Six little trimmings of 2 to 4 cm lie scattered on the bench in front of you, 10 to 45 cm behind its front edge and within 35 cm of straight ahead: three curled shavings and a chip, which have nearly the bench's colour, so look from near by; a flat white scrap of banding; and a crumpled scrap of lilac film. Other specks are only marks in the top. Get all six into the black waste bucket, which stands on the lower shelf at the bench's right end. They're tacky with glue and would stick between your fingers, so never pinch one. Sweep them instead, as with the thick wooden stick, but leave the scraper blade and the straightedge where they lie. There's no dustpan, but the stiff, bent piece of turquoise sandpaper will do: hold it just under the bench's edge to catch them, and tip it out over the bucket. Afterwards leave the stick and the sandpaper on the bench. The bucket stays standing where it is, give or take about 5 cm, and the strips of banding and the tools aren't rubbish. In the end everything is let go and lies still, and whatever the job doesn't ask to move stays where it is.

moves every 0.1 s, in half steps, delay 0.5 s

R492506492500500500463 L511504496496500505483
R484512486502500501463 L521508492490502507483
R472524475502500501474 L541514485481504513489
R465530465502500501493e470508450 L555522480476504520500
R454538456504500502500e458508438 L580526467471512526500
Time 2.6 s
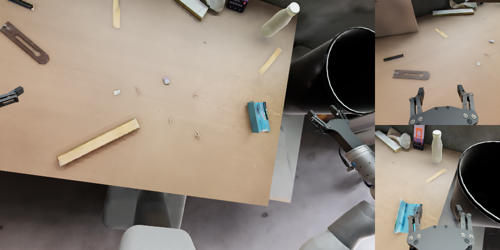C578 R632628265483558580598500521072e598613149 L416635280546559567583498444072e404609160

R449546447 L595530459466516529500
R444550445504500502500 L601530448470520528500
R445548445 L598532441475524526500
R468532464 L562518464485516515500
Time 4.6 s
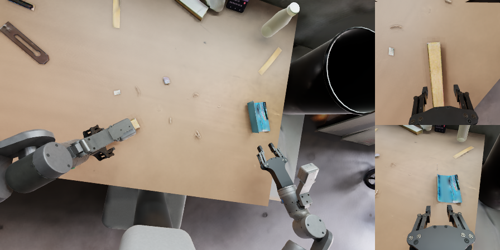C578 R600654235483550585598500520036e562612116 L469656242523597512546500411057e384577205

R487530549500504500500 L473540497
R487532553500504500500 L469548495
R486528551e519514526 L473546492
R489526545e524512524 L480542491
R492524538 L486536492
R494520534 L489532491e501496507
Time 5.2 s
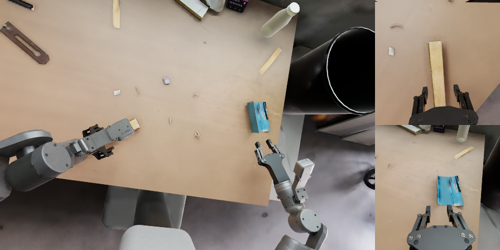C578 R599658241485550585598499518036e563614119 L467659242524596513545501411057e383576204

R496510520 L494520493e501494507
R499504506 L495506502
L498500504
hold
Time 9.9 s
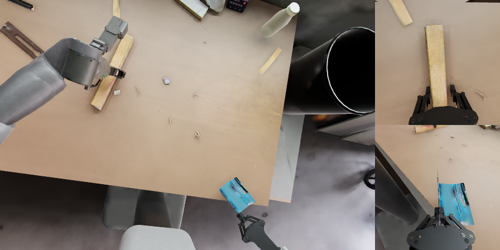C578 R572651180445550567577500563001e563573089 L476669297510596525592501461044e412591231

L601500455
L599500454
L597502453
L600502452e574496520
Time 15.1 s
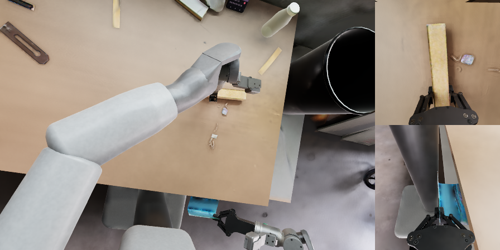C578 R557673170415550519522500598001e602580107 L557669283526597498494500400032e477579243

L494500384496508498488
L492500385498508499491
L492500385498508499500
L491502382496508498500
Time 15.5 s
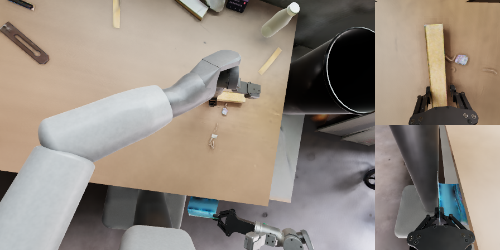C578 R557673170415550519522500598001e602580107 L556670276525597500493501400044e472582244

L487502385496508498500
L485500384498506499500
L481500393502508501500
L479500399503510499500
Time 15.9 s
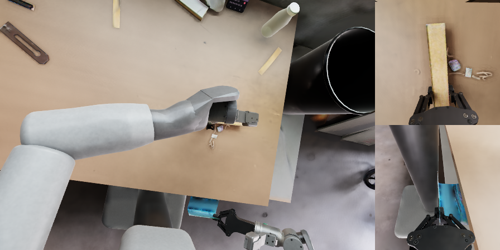C578 R557673170415550519522500598001e602580107 L554670254525597498489501401034e463588244

L479500399500508500500
L478502396499506502500e503510493
L482502407500506500500
L484502412500508500500
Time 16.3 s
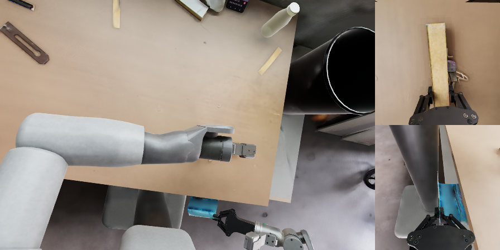C578 R557673170415550519522500598001e602580107 L552670231526597496485500401034e459592242

L485502430e508510492
L489500445
L494500478
L499500488e503494503
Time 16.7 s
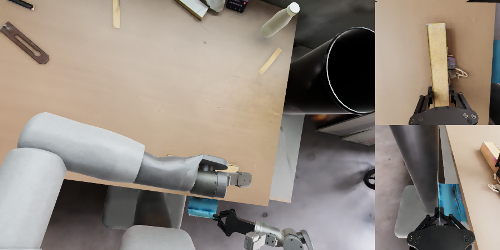C578 R557673170415550519522500598001e602580107 L548669213525597496482501402034e459593241

Le502490505
hold
hold
hold
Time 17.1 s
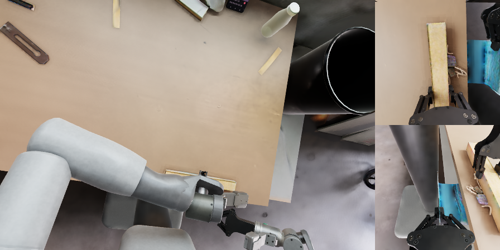C578 R557673170415550519522500598001e602580107 L546670202525597495479500402033e461596240

R498500499 L496500498500514500466
R496500500 L494500499500526500466
L488500508502534501468e522414540
L487500510502540501468e530392542
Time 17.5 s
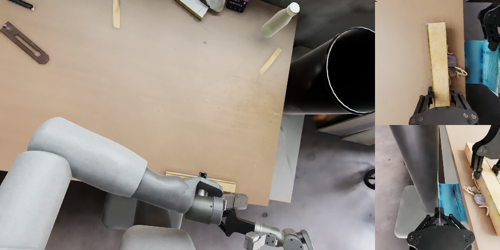C578 R557673170415550519522500598001e602580107 L546670202525597495479500402033e461594240

L487500520504544500468
L487500520504542500490
Re509494504 L488502521504536500490
Re511494505 L492502518504530500490
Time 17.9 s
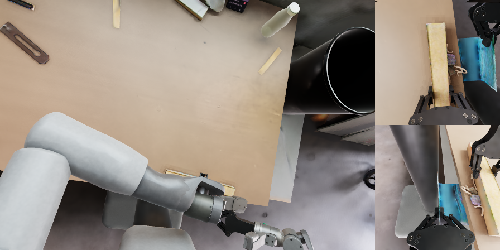C578 R556673169415550519521500598001e602580107 L545670200524596488465498406032e463587243

R495500498 L479500519504516502490
R488498501 L464500517e463504510
R469500506 L455500513e445514511
R451500511 L454500506
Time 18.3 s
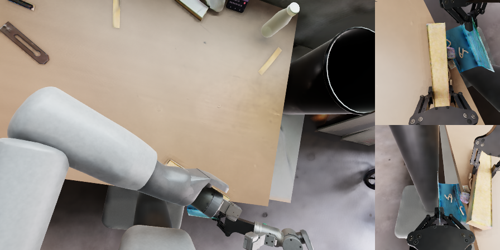C578 R556673170415550519522500598001e602580107 L543670202521596483438499421032e467571249

R446498513 L454500506
R452496514 L454500510
R456498520 L456500511
R457498529 L457500514
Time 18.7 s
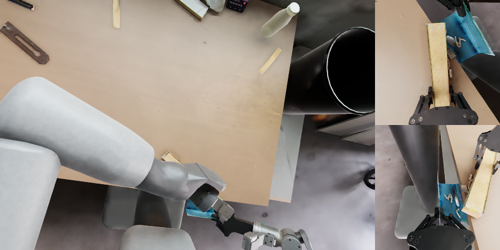C578 R554673170416550518521500598001e602580107 L537670205519597483433500426032e465566250

R459498534 L457500514e453496503
R459498532 L455500513e451496502
R476498520 L455500504
R490498509 L456500500
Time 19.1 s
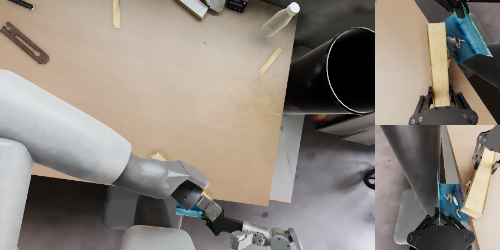C578 R544673172415550518521501598001e599583106 L528670206519597482433499426032e456566252

L466500503
L472500503
L486500502
L495500502
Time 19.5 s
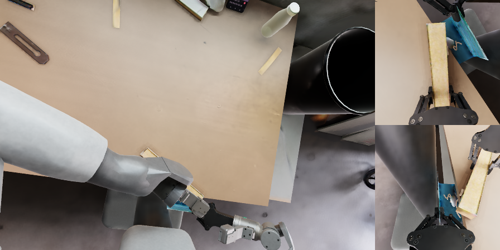C578 R537673177415550518521501598001e597586107 L519670208519597483433500426032e448565252

hold
hold
hold
R515498485 L503496519
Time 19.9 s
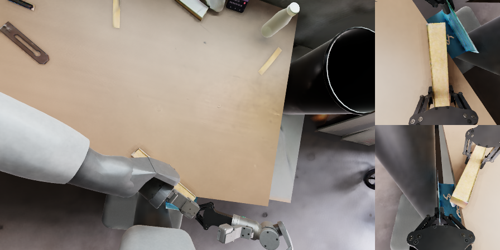C578 R536673177415550519522500598001e597586107 L513670208519597482433499426032e443563252

R527498468 L507492534
R540498454 L513494556
R547502444 L516498568
R549494443 L514502567
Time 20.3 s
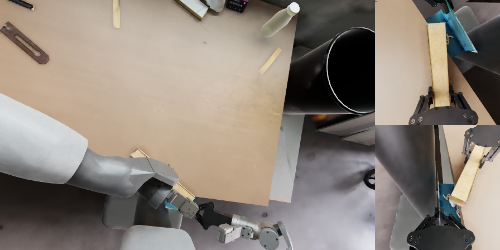C578 R536673177415550519522500598001e597585106 L513670208519597483433500426032e442562252

R548488445 L512502558e494496499
R544452460498506499499 L508504541e492504499
R539422471498512499499 L508504527
R549410498498520499499 L504504511
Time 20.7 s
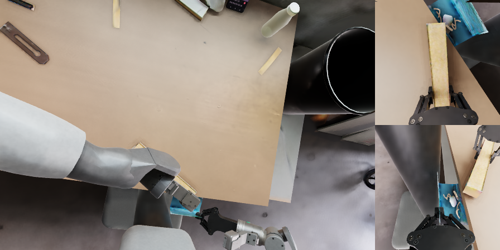C578 R543672170415549519521499598001e599580105 L515669217519597482433499426032e442560252

R565418516496530498499e451432457 L503502503
R585436544497544497499e434466456
R601450568500554496499
R607456575501556498499
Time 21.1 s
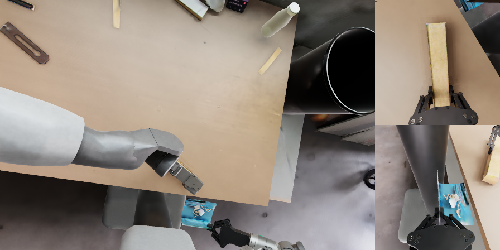C578 R551663163416549523526499597001e598569101 L517669226519597483433500426032e442558252

R607456575501556498499e437516474
R607456574499556497499e424536473
R610450583501558498499
R608450582501556498499
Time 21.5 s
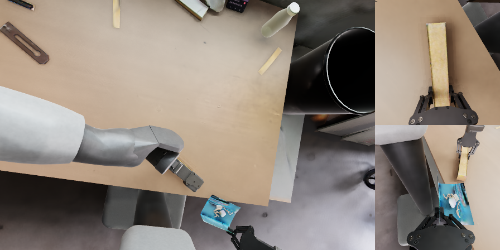C578 R567649172426549546553500585001e591560094 L517669226519597483433500426032e442558252

R605452579501556498499e448554494
R603452578501556498499e441576500
R607444584505558498499
R605444584505556498499
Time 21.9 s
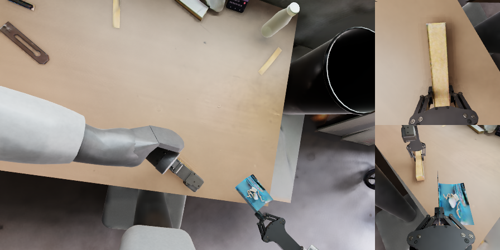C578 R589640189451550571583501556001e580563090 L517670226519597483433500426032e442558252

R602448580502554496499e501574527
R600448581501554498499e515590540
R602440586505554498499
R599442587505552498499
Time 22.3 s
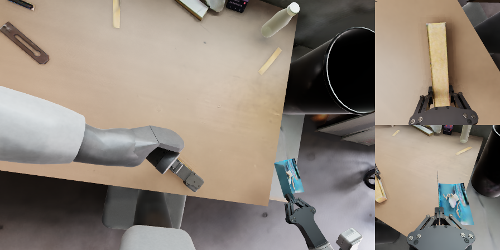C578 R611631205484551585598501518001e573573091 L517670226519597483433500426032e442558252

R596444590505552498499
R586448601505546498499
R580450612504542500499
R569460620504534500499
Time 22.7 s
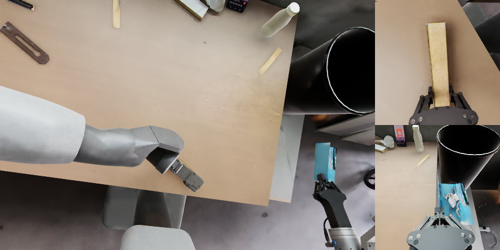C578 R633622220520552583597500476001e576589099 L517670226519597483433500426032e442558252

R557466628506524501499e552538669
R543484630504516502499e551508643
R537494630502512501499
R527500632502506501499
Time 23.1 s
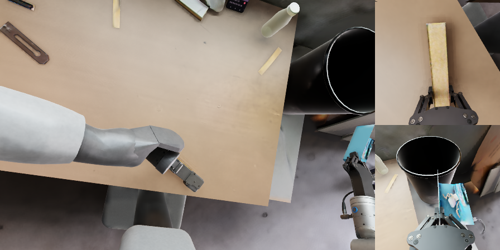C578 R653614237550552569582498442001e587608123 L517670226519597483433500426032e442558252

R523502630502504501499
R523506626502504501499
R523508626500504500499e523458602
R518506602e518458584
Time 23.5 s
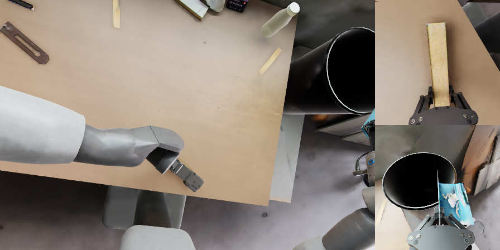C578 R663611261560550562573499431001e596614154 L517670226519597483433500426032e442558252

R516502577500502500499
R509500539
R500502515
hold
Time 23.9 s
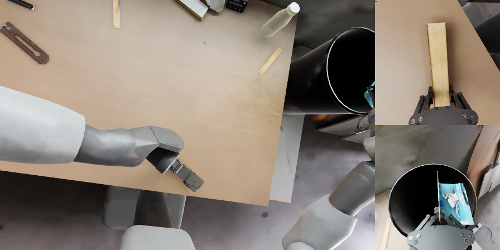C578 R668612287562550561570500429001e601610175 L517670226519597483433500426032e442558252

R500506500
R500504500
R500504500
hold
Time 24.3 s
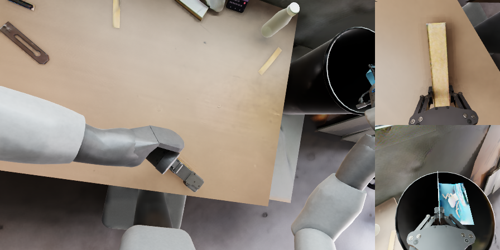C578 R670612297562550561570500428001e602605185 L517670226519597483433500426032e442558252

hold
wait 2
R500500500506506507499
R500500500514512513499
R500500500523518521499
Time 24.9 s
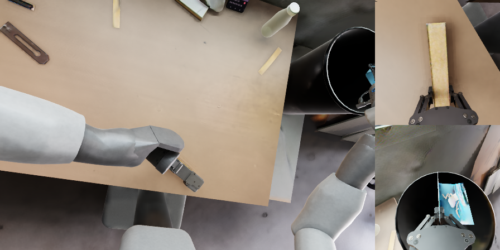C578 R670612297562550560570500428001e601605185 L517670226519597483433500426032e442558252

R500500500527522527499
R500500500533526534499
R500496500540532539499
R501498498546536544499
R499498502550538546499
R500498500549538548499
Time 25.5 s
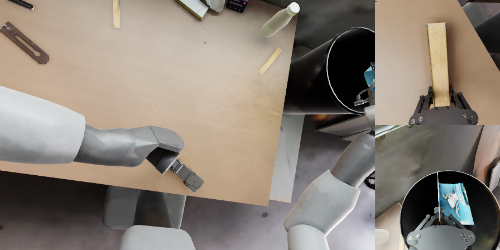C578 R669613297563550560560519422001e596607189 L517670226519597483433500426032e442558252

R497498501549538548499
R500498500546536544499
R500500500542534543499
R500500500537530536499
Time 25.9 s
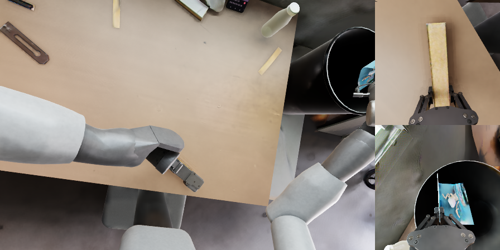C578 R670613297563550560528558423001e585609195 L517670226519597483433500426032e442558252

R499498502532524532499
R499498502524518524499e498496505
R503498499518514519499e508502497
R503500497508506508499
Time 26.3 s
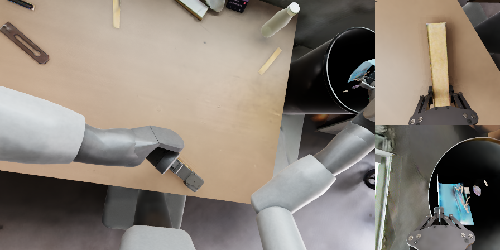C578 R670613297563550560487582445001e576608202 L517670226519597483433500426032e442558252

hold
hold
hold
hold
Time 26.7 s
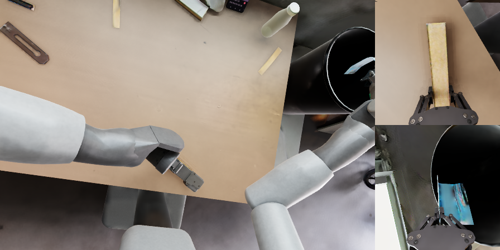C578 R669613297562550560465587464001e572607205 L517670226519597483433500426032e442558252

R501500498494496493499 L500500500500500500528
R498498499487490485499 L500500500500500500528
R498498499476480476499 L500500500500500500525
R498498499469476471499e541514466 L500500500500500500508
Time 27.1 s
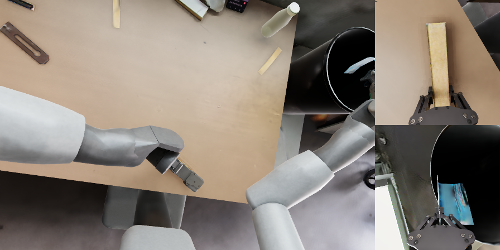C578 R669613297562550560464587465001e573607205 L517670226519597483433500426032e442558252

R498498495461472463499e551514459 L497484503
R495498496456466456499 L493468506
R495498496451460452499 L497450516
R497498497448458449499 L499442522
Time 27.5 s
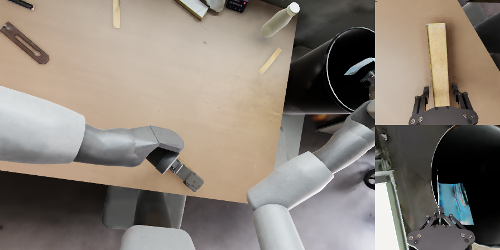C578 R669613297562550561475586455001e576608202 L517670226519597483433500426058e442558252

R498496495446458448499 L508436532
R495498496446458448499 L513436534e483470495
R488496493453460453499 L513450530e486482496
R481498487458464457499 L509466524
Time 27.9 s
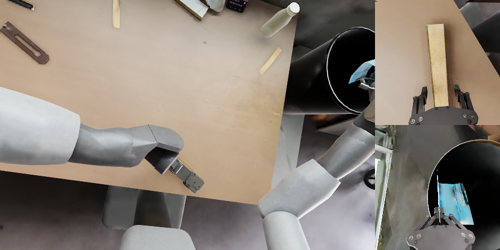C578 R668612296562550560512570429001e585610195 L516664227519597482433499426059e440555252

R444500464472468470499 L504484515
R409502443484472482499 L503494508
R389506429491474490499e476542406
R387506424494476493499
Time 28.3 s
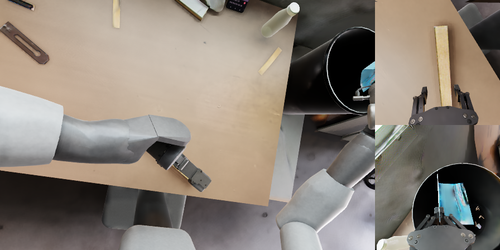C578 R667612295562550561554529421001e596609185 L518653232519597482433499426059e438549252

R384508425496476494499
R384508425496476494499
R384514425493474495499
R384520425493472495499e502480381
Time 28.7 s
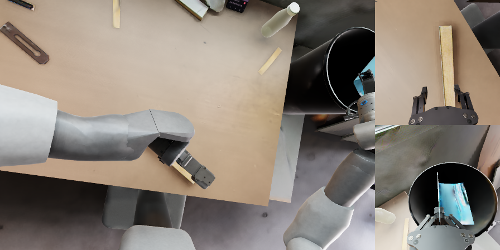C578 R652611286556549566573509432001e599612171 L519651233519597483433500426059e437548251

R393548431496464494499e523450359
R402574435496456494499
R424610440493454497499
R441624450495452498499
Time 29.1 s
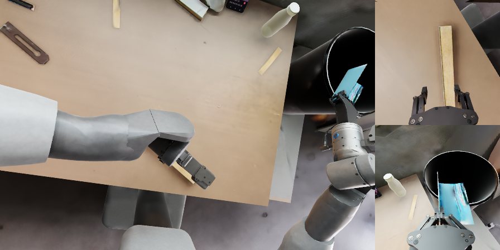C578 R628612272546549574584504446001e595614150 L519651233519597483433500426059e437548251

R456638456493450497499
R461642459492450499499
R471626466494460499499e519480502
R477610472496468498499e510502513
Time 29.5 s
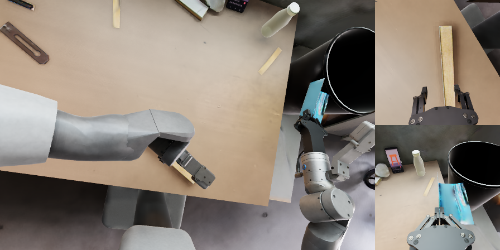C578 R607623261523547585596501473001e599604128 L519651233519597483433500426059e437548251

R486584487498482499499
R498572495498492499499
R499546502
R500534500
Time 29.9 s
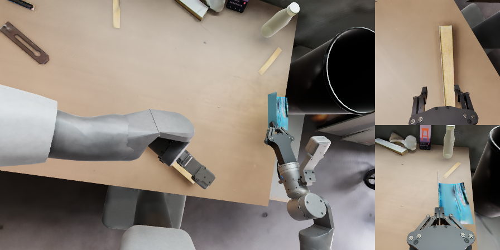C578 R598649254493549587600500508001e605593120 L519651233519597483433500426059e437548251

R499514502
R500506500
hold
hold
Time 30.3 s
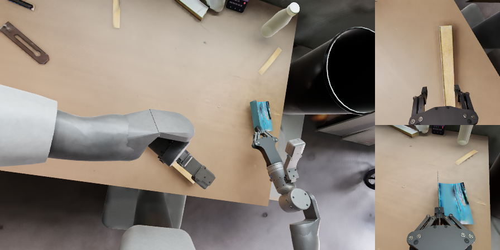C578 R597663252486550586599500517001e606595122 L519651233519597483433500426059e437548251

hold
R499500502500500500539
R500500500500500500539
R502492486500500500531
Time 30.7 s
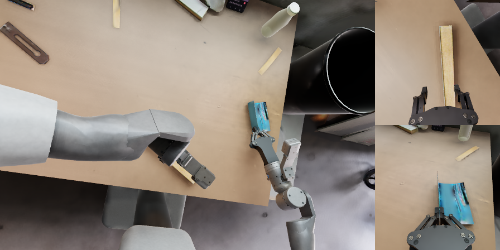C578 R597665252486550586599500516001e605596123 L519651233519597483433500426059e437548251

R504484471500500500511
R506474461
R508470453
R508462451
R509456449
R506462461
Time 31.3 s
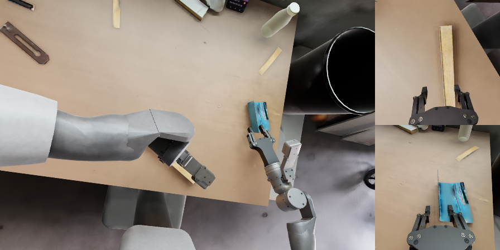C578 R597663250486549586599500516039e605593120 L519651233519597483433500426059e437548251

R503472473
R501484487
R502494496
hold
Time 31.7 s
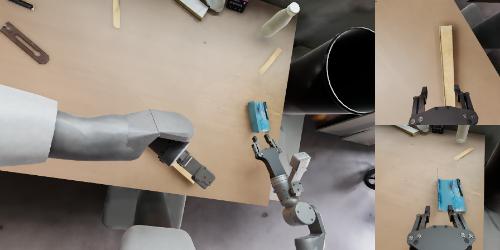C578 R598656241486549586599500516039e605586114 L519651233519597483433500426059e437548251

hold
hold
hold
hold
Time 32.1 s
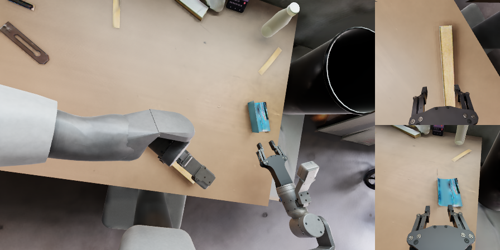C578 R599652237486550586599500517039e605581110 L519651233519597483433500426059e437548251

hold
hold
hold
hold
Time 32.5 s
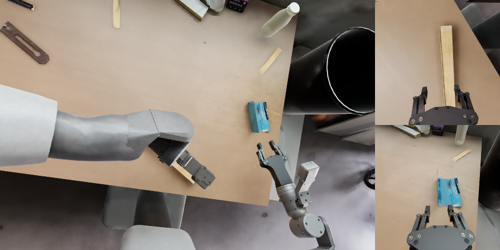C578 R599652237486550586599500517039e605581110 L519651233519597483433500426059e437548251

hold
hold
hold
hold
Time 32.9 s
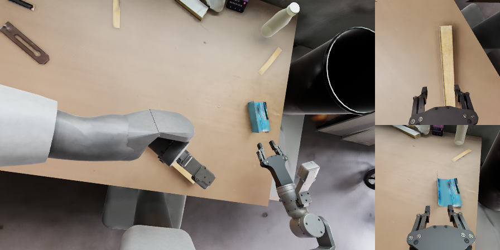C578 R599652237486550586599500516039e605581110 L519651233519597483433500426059e437548251

done
